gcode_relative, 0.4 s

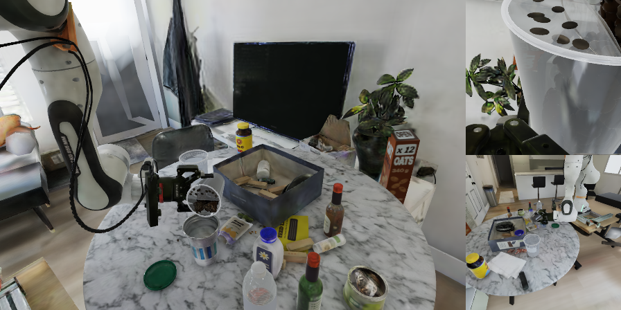R 539 37 157, 74 -66 -16, -19 2 -98, 77. Camera 136 -418 574, 66 59 -46, 64 -77 -7

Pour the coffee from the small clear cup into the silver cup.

G91 G1 X-10.6 Y-6.1 Z12.2 A5.4 B-9.1 C-0.4 S76.2
